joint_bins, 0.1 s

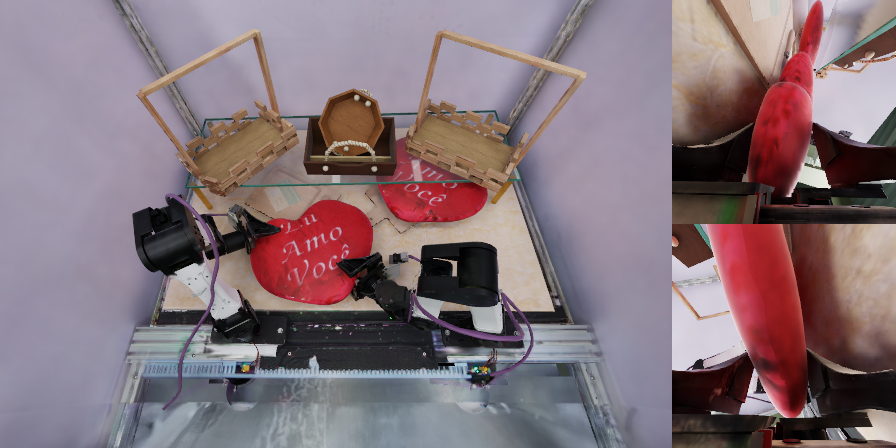R joints 78 116 19 80 37 105, 158 56 62, 75 61 -25, -25 -9 -96, 72. L joints 29 105 33 -8 76 -11, 260 259 56, 49 -84 -24, 15 -19 97, 88. Camera -135 38 863, 48 4 -88, 2 -100 -4

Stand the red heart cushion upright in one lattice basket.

128 128 128 128 128 128 92 128 128 128 129 128 128 255
